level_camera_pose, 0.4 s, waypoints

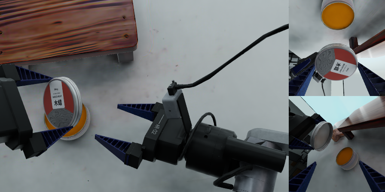R -63 745 131, -93 13 34, 34 64 69, 102. L -158 691 152, 64 72 28, -41 1 91, 97. Camera 857, 0 97 24, 100 0 0
R484686283407513534534564569102 L461673288564572528459501591097

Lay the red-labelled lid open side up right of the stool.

R493675282408506538523588542103 L466665288583544535461501592056
